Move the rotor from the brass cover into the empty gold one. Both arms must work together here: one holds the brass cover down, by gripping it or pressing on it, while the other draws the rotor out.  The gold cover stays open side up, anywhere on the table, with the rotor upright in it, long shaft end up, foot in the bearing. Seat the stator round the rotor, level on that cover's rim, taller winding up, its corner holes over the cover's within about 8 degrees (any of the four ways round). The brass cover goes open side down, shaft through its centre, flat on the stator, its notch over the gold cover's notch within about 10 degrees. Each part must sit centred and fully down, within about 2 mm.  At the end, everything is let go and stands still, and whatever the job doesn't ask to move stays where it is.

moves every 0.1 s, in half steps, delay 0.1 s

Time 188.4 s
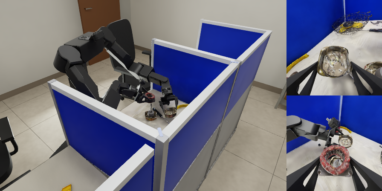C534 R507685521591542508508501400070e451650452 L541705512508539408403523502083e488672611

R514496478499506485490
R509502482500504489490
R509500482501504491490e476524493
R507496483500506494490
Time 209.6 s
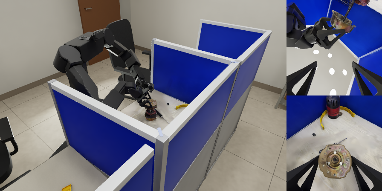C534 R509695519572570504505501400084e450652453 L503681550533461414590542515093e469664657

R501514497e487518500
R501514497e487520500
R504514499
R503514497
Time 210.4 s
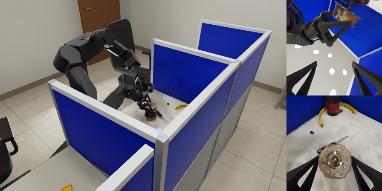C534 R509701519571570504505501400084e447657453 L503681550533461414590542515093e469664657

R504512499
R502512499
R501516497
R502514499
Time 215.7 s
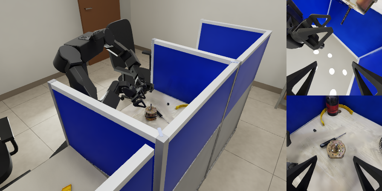C534 R499694519572570503504500400097e448655452 L503681550533461414590542515093e469664657

R499498504
hold
hold
hold
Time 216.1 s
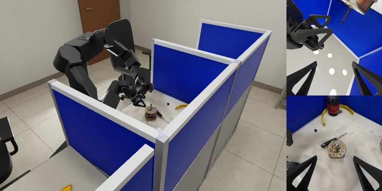C534 R499693520572570503504500400097e448655453 L503681550533461414590542515093e469664657

hold
hold
hold
hold
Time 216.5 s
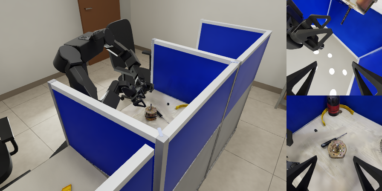C534 R499693520572570503504500400097e448655453 L503681550533461414590542515093e469664657

hold
hold
hold
hold
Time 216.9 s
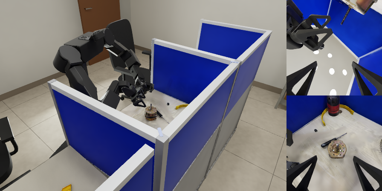C534 R499693520572570503504500400097e448655453 L503681550533461414590542515093e469664657

hold
hold
hold
hold
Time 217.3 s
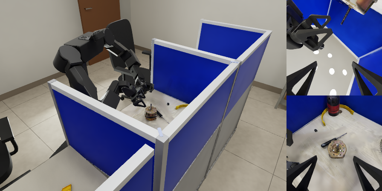C534 R499693520572570503504500400097e448655453 L503681550533461414590542515093e469664657

done
